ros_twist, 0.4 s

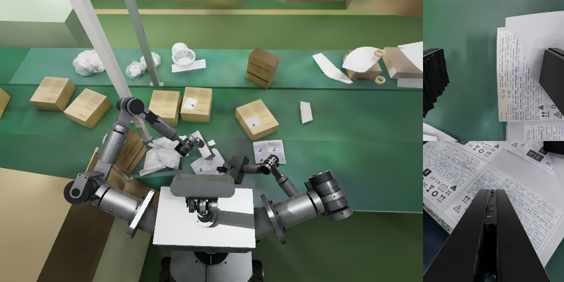R 269 -45 55, 25 68 -69, 94 -34 1, 0. L 381 19 70, 30 -21 -93, -85 -50 -17, 72. Camera -190 -36 1198, 48 3 -87, 4 -100 -2

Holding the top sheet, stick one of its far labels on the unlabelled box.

right_twist: {linear: {x: 0.000, y: 0.000, z: 0.002}, angular: {x: 0.00, y: 0.00, z: 0.00}}
right_gripper: {position: 0.000}
left_twist: {linear: {x: 0.000, y: 0.003, z: 0.015}, angular: {x: 0.00, y: 0.00, z: 0.00}}
left_gripper: {position: 0.072}
